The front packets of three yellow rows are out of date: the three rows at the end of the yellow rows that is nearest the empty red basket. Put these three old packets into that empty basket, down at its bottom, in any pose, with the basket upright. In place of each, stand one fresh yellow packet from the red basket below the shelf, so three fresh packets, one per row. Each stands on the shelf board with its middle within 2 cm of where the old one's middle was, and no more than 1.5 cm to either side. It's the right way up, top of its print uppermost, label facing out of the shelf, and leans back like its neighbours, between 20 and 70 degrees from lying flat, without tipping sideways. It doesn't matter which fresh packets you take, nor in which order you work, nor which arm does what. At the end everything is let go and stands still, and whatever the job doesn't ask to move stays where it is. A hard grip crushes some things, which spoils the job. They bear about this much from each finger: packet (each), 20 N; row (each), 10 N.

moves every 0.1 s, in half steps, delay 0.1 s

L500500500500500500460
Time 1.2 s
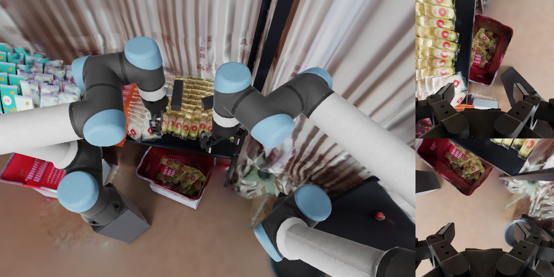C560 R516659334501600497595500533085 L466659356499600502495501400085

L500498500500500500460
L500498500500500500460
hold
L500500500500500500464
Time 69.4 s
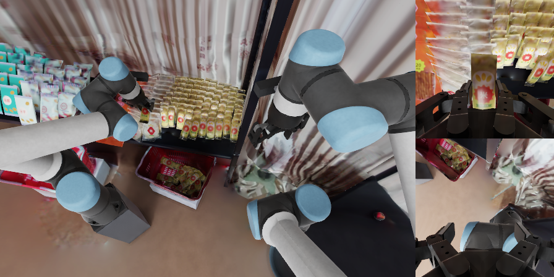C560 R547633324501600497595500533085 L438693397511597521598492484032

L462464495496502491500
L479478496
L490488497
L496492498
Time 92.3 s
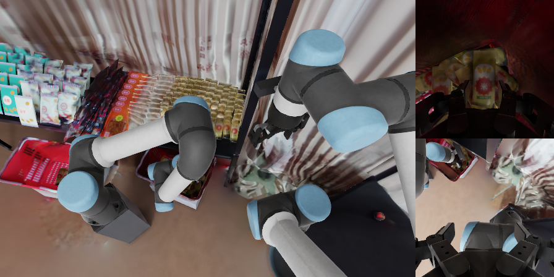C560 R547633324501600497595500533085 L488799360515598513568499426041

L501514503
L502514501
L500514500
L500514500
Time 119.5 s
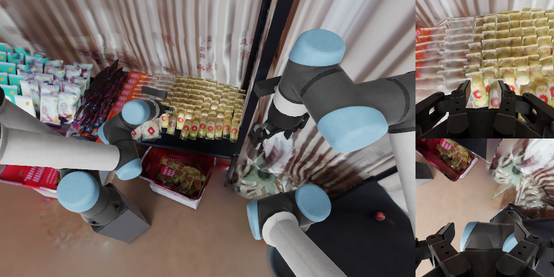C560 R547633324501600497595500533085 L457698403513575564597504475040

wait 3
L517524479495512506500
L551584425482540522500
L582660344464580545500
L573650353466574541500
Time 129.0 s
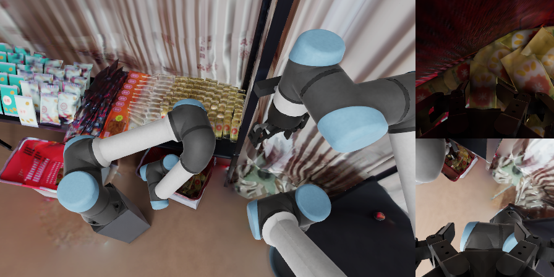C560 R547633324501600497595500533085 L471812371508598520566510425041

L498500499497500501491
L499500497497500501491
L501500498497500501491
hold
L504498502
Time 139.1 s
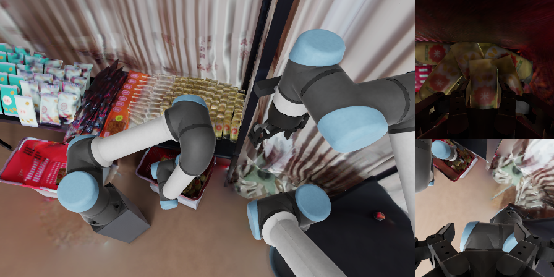C560 R547633324501600497595500533085 L484808363506599510595497467040

hold
L500498500500500500493
L500498500500500500493
L500498500500500500493
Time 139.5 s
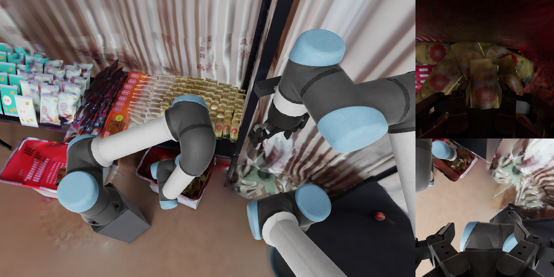C560 R547633324501600497595500533085 L484808363506599510595497467040

hold
hold
hold
hold
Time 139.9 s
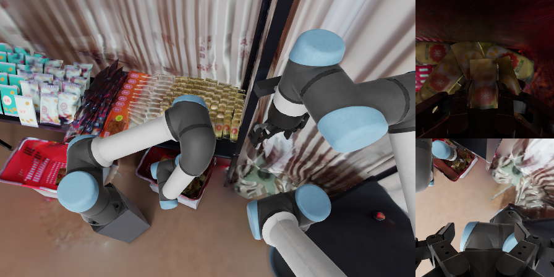C560 R547633324501600497595500533085 L484808363506599510595497467033

hold
L502498501500500500507
L502498501500500500507
L502498501500500500507
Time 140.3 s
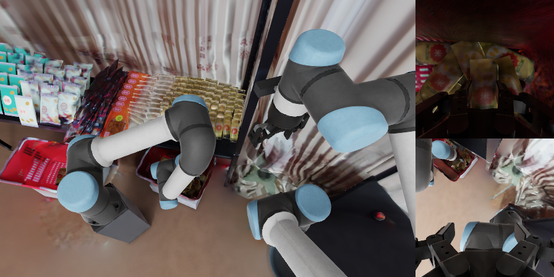C560 R547633324501600497595500533085 L484808363506599510595498467033

L502500501500500500507
hold
hold
hold
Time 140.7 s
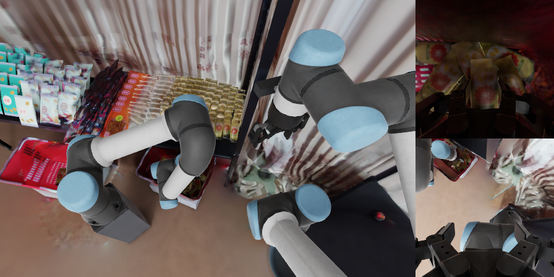C560 R547633324501600497595500533085 L484808363506599510595498468040

hold
L502500501500500500492
L500500500500500500492
L500500500500500500492
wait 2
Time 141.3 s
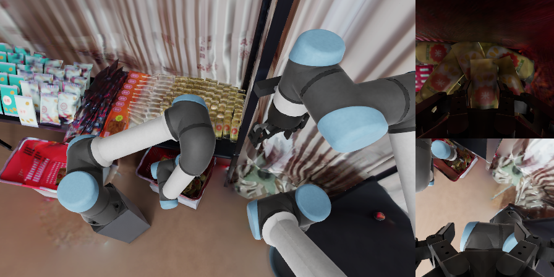C560 R547633324501600497595500533085 L484808363506599510595498468035

hold
hold
hold
L500500500500500500507
L500500500500500500507
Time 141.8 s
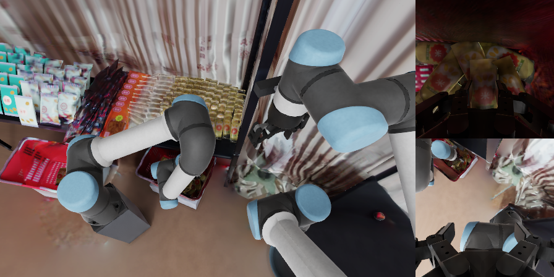C560 R547633324501600497595500533085 L484808363506599510595498468032

L500500500500500500507
L500500500500500500507
hold
hold
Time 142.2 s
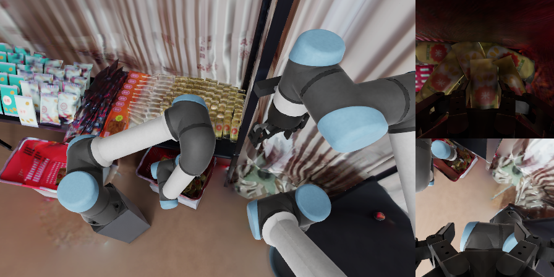C560 R547633324501600497595500533085 L484808363506599510595498468039

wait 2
L500500500500500500494
L500500500500500500494
L500500500500500500494
hold
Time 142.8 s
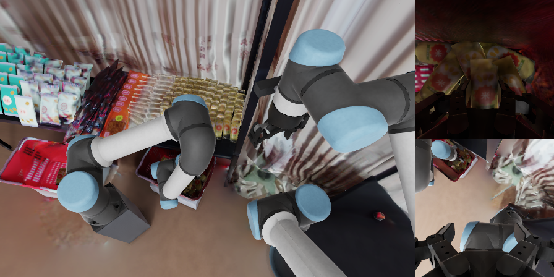C560 R547633324501600497595500533085 L484808363506599510595498468038

hold
hold
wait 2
L500500500500500500507
L500500500500500500507
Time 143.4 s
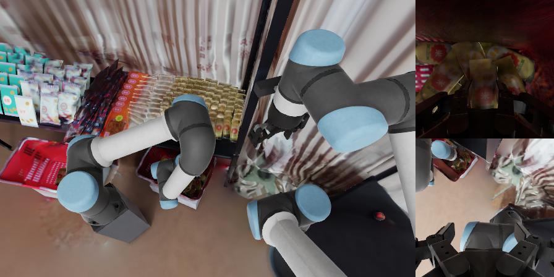C560 R547633324501600497595500533085 L484808363506599510595498468033

L500500500500500500507
L500500500500500500507
hold
hold
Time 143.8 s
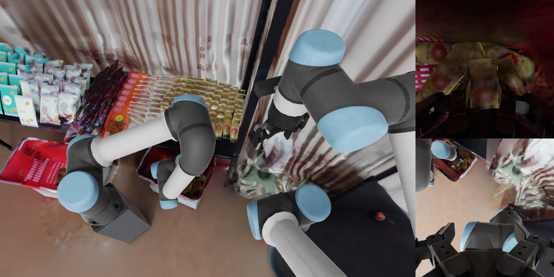C560 R547633324501600497595500533085 L484808363506599510595498468040

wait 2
L500500500500500500493
L500500500500500500493
L500500500500500500493
hold
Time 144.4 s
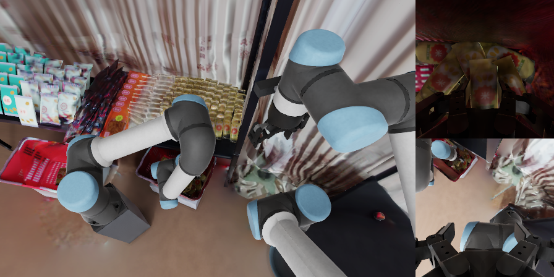C560 R547633324501600497595500533085 L484808363506599510595498468038

hold
hold
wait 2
L500500500500500500509
L500500500500500500509
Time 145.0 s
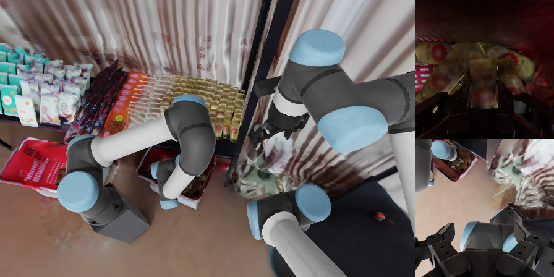C560 R547633324501600497595500533085 L484808363506599510595498468033

L500500500500500500509
L500500500500500500509
hold
hold
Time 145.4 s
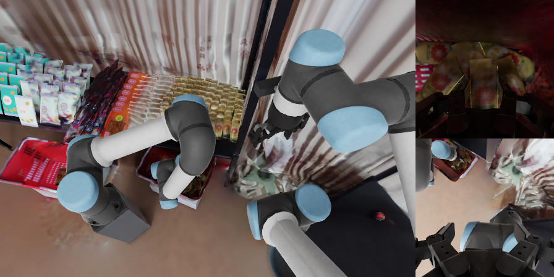C560 R547633324501600497595500533085 L484808363506599510595498468042

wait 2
L500500500500500500495
L500500500500500500495
L500500500500500500495
hold
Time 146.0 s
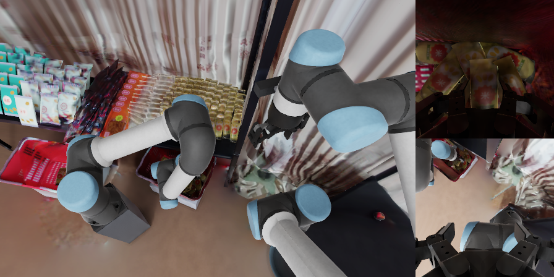C560 R547633324501600497595500533085 L484808363506599510595498468041

hold
hold
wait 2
L500500500500500500495
L500500500500500500495
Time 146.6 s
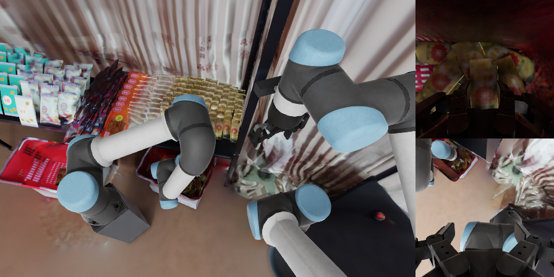C560 R547633324501600497595500533085 L484808363506599510595498468037

L500500500500500500495
hold
hold
hold
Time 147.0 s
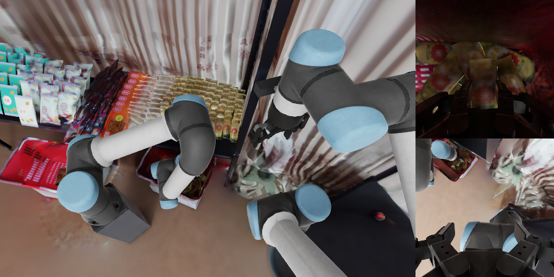C560 R547633324501600497595500533085 L484808363506599510595498468033

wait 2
L503496504503500499500
L504490509
L508486520509500496500
L510482530514500494500
L511480537519500494500
L508460533516500495500
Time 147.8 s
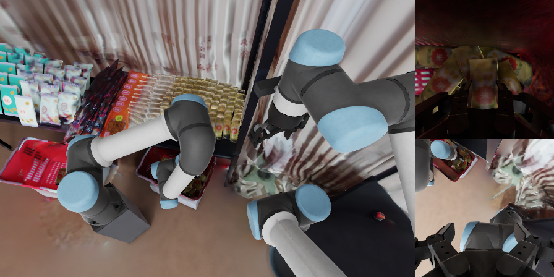C560 R547633324501600497595500533085 L485807364507599512595497468033

L505440525513500497500
L498442504509502500500
L491450487505504503500
L485464472504506504500
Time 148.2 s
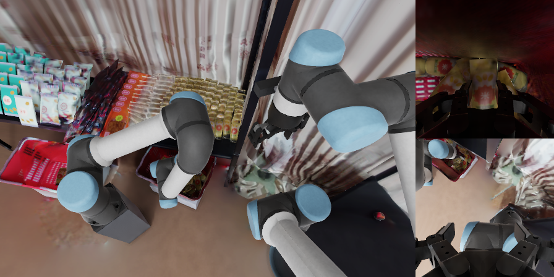C560 R547633324501600497595500533085 L486801368509598519595497467033

L482472464504506506500
L479478461505506507500
L480480459505508507500
L484484465504506506500
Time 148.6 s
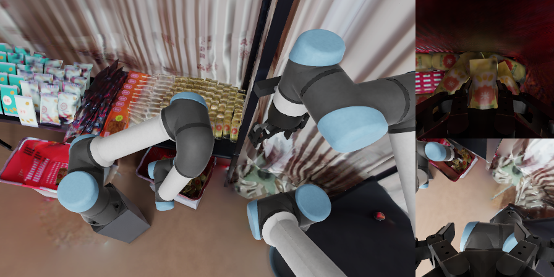C560 R547633324501600497595500533085 L484797364507598520594500465033

L477460448504512509500
L469436433504518513500
L469396437500520513500
L468364448497520514500
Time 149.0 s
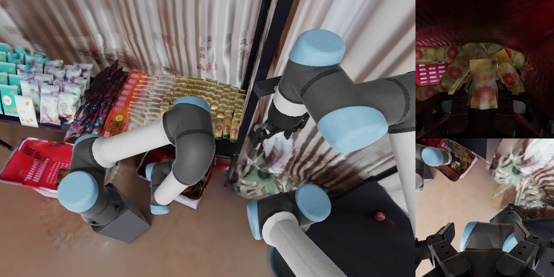C560 R547633324501600497595500533085 L482793358505598521592504461033

L467342468492518512500
L462328483489516508500
L451324495488512505500
L458366499490508502500
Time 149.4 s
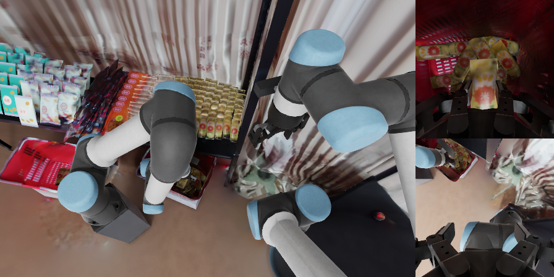C560 R547633324501600497595500533085 L478775354502598519588507454033

L448368505491506500500
L438370512493506496500
L426360519492506494500
L415354531496504489500
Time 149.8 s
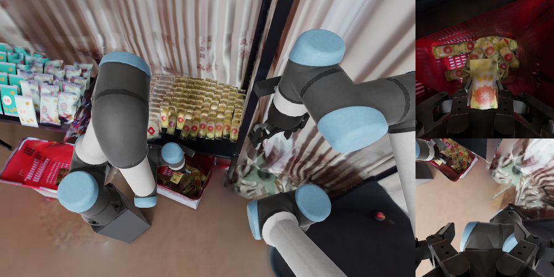C560 R547633324501600497595500533085 L473757354502599515587505451033

L408352541500504487500
L415354563511500479500
L426358581520498474500
L446368603531492469500
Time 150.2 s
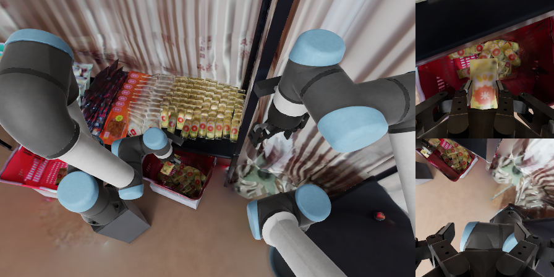C560 R547633324501600497595500533085 L463739359509599515586500449033

L465376619538488468500
L484384631545484469500
L496388637547480468500
L503390638549476469500
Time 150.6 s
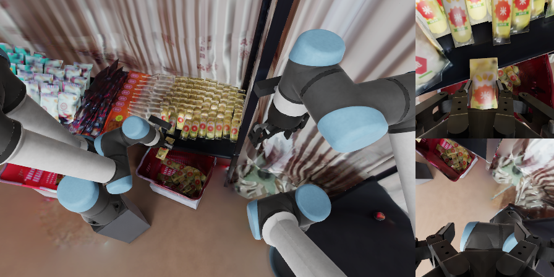C560 R547633324501600497595500533085 L459724373521593529588495453033

L509390639551474470500
L508392636550472471500
L504392634549470473500
L500404616543472477500
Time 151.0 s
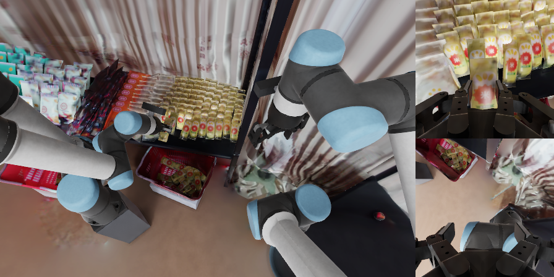C560 R547633324501600497595500533085 L460711389528582550592493461033

L496416601538474479500
L494442571527482487500
L495464545518488491500
L496482525509494496500
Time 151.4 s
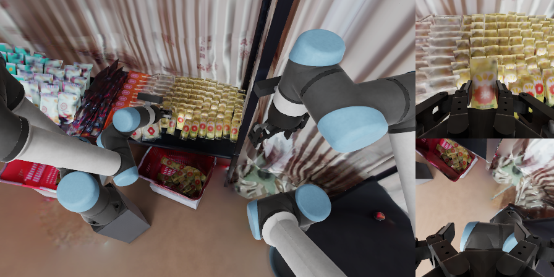C560 R547633324501600497595500533085 L460700401529570565594490469033

L498492513505496498500
L499498506
hold
hold
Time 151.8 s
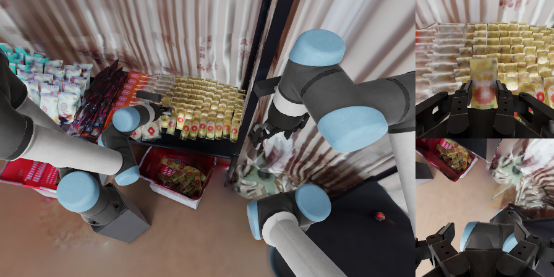C560 R547633324501600497595500533085 L459699404529567568595489471033

hold
hold
hold
hold
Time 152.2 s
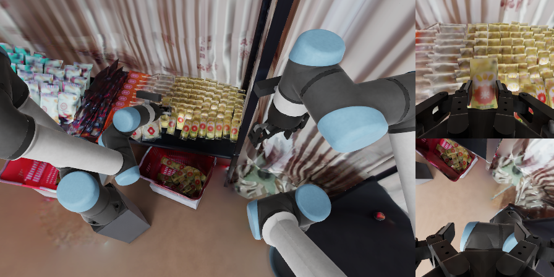C560 R547633324501600497595500533085 L459699404528567569595490471033

hold
L502510501
L499534506498498504500
L495568511498494508500
L485602513498490513500
L475622514499488515500
L467624512498488517500
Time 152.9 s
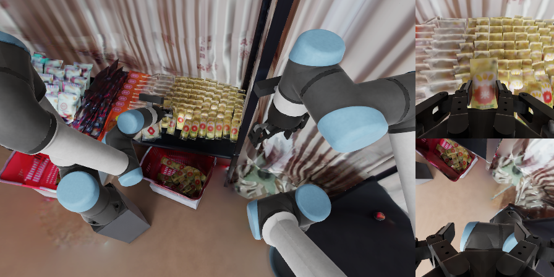C560 R547633324501600497595500533085 L459706405525568569596492473032

L469606509500490513500
L473574504499492511500
L480546504499496506500
L486524502
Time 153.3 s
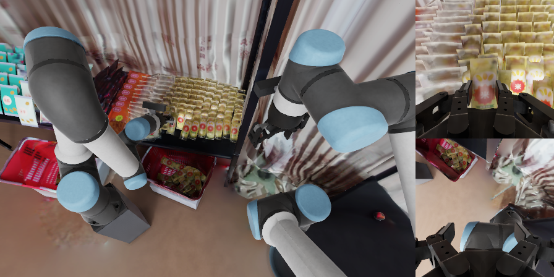C560 R547633324501600497595500533085 L457718406519570569597497476032

L491512500
L493506501
L494504499
L494502499
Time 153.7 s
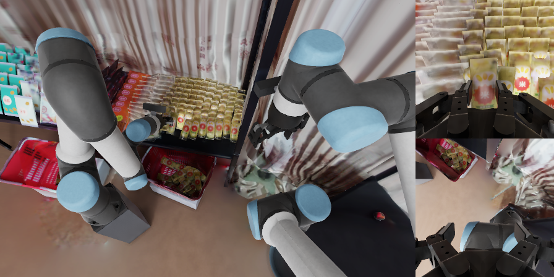C560 R547633324501600497595500533085 L456720406518570569597498477032

L496500500
hold
hold
hold
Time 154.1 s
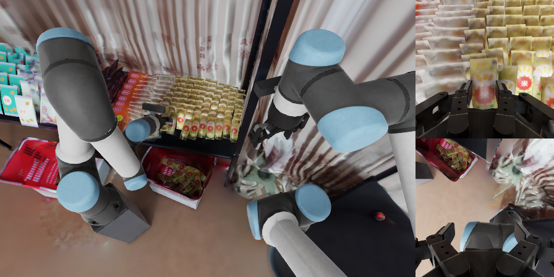C560 R547633324501600497595500533085 L455721406517570569597499477032

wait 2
L502498501500500500505
L501498498500500500505
L501498498500500500505
L501498498500500500505
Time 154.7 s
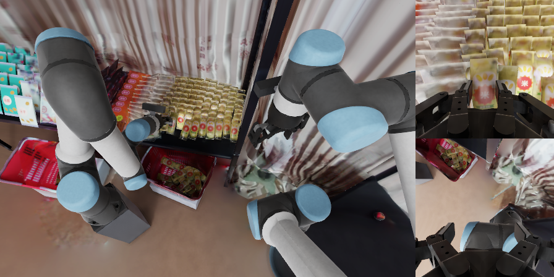C560 R547633324501600497595500533085 L455721406517570569597499477034

L499476488
L498454477
L505438464491502504500
L513428455481502511500
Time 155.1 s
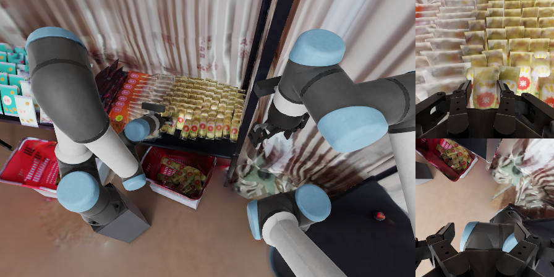C560 R547633324501600497595500533085 L455718405517570569597499477037

L515438452469504518511
L516448450460506522511
L508448444454508524511
L499444435453510528511
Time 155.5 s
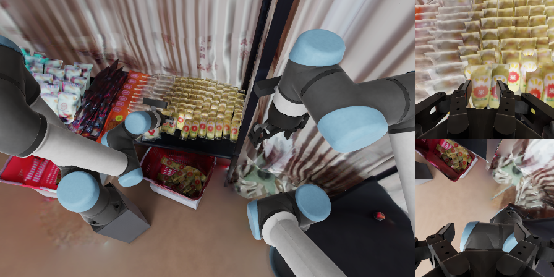C560 R547633324501600497595500533085 L457711400513578561597502476040

L490440430463512524505
L482436428476514521500
L485450445487510513500
L489466463494508508500
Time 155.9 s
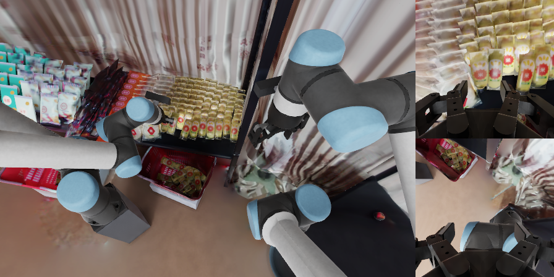C560 R547633324501600497595500533085 L456704392507588547595508470048

L495480479498504504500
L499490488
L503494495
L504498497
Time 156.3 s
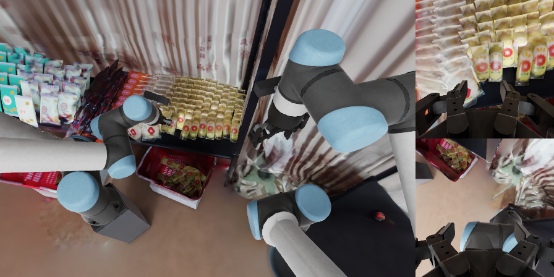C560 R547633324501600497595500533085 L455701388506589545594510468048

hold
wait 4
L504510496498504504500
L511540479490516511500
L521580454480534521500
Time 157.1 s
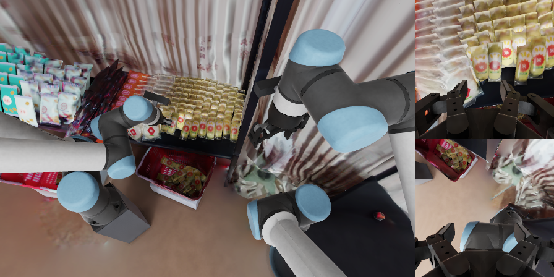C560 R547633324501600497595500533085 L455701388506589545594510467048

L528628422470556534500
L524670389457576546500
L513700359447590552500
L495714336439600554500
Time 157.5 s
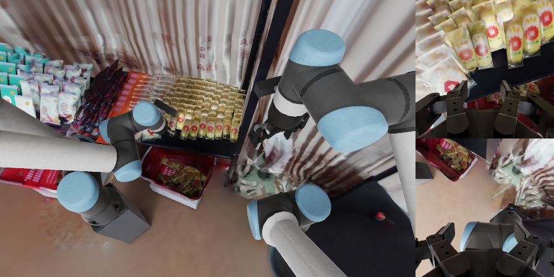C560 R547633324501600497595500533085 L459714380502594534584517448048

L486666368452578543500
L468660363448578541500
L452646364448576537500
L441636363446574536500
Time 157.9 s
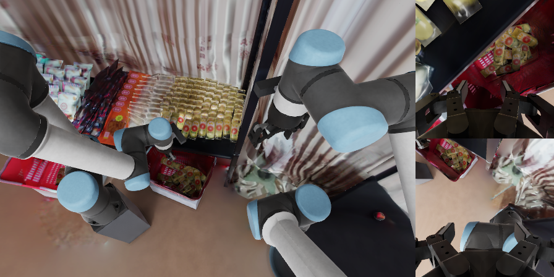C560 R547633324501600497595500533085 L459734365493599516559517421048

L437618372451568531500
L443588400459552524500
L458558432472534515500
L471534459484520510500
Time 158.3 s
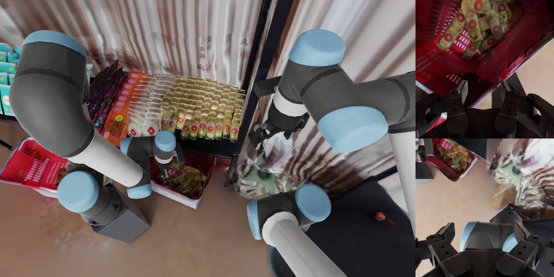C560 R547633324501600497595500533085 L453751349481598498529504404048

L482518478490510506500
L488508487496506504500
L492504494
L493502496
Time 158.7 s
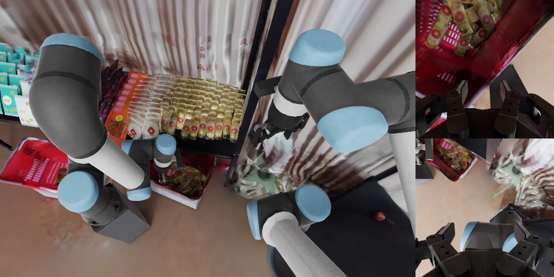C560 R547633324501600497595500533085 L451754345478597494523499403048

L495502497
L495500497
hold
hold
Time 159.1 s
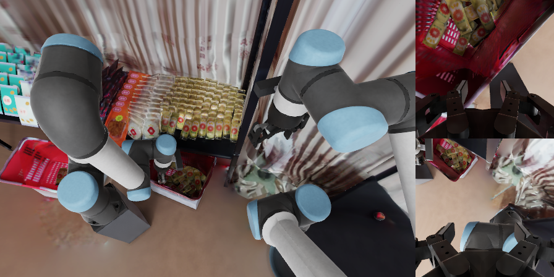C560 R547633324501600497595500533085 L450754345477597494523499403048

hold
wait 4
L509504504
L522518513504502496500
L544540524512506495500
